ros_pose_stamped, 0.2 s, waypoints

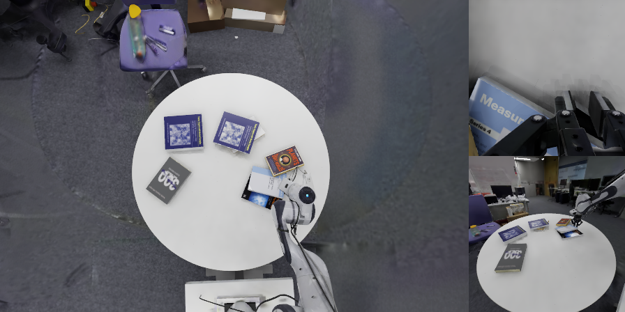R 656 -307 18, 1 -3 -100, -98 -18 -1, 20. Camera 745 2 1168, 10 -1 -99, -4 -100 0
pose: {position: {x: 0.6559, y: -0.3066, z: 0.0184}, orientation: {x: 0.768, y: -0.640, z: 0.015, w: 0.007}}
gripper: {position: 0.0201}

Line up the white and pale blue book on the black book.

pose: {position: {x: 0.6409, y: -0.2905, z: 0.0203}, orientation: {x: 0.767, y: -0.642, z: -0.003, w: -0.001}}
gripper: {position: 0.0200}
